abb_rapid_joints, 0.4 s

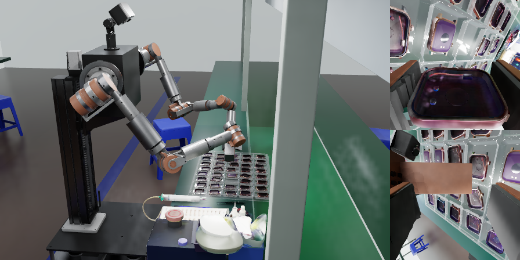R joints -54 81 71 -73 60 81 30, 504 -28 129, 1 71 -71, 1 -71 -71, 51. L joints -118 -98 115 -79 -40 75 -59, 505 15 81, 1 -71 -70, 31 -67 68, 46. Camera 517 -1776 874, -10 93 -34, 99 10 0
T_ROB_R: MoveAbsJ [-53.9,80.5,70.9,-73.0,59.5,81.1,29.7], vmax, fine, tool0;
T_ROB_R: g_MoveTo 50.7;
T_ROB_L: MoveAbsJ [-117.5,-98.1,115.4,-78.9,-40.4,75.3,-58.9], vmax, fine, tool0;
T_ROB_L: g_MoveTo 45.8;

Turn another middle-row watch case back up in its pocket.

T_ROB_R: g_MoveTo 49.9;
T_ROB_L: MoveAbsJ [-116.8,-104.6,107.3,-78.8,-33.1,80.6,-106.0], vmax, fine, tool0;
T_ROB_L: g_MoveTo 35.1;
